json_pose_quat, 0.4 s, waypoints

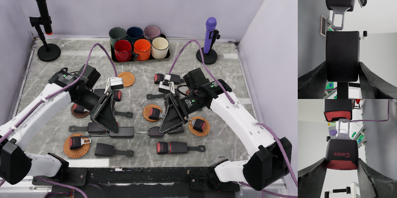R 106 -64 303, -43 89 -12, 20 -3 -98, 50. L 96 75 308, -44 -89 -12, -23 -3 97, 48. Camera -165 12 963, 49 -4 -87, 2 -100 6
{"right": {"position": [0.106, -0.064, 0.303], "rotation": [0.656, -0.713, -0.230, 0.093], "gripper": 0.050}, "left": {"position": [0.096, 0.075, 0.308], "rotation": [0.656, 0.711, -0.239, -0.087], "gripper": 0.048}}

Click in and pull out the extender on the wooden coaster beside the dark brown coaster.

{"right": {"position": [0.098, -0.067, 0.308], "rotation": [0.672, -0.698, -0.217, 0.116], "gripper": 0.007}, "left": {"position": [0.095, 0.074, 0.306], "rotation": [0.666, 0.703, -0.222, -0.113], "gripper": 0.004}}
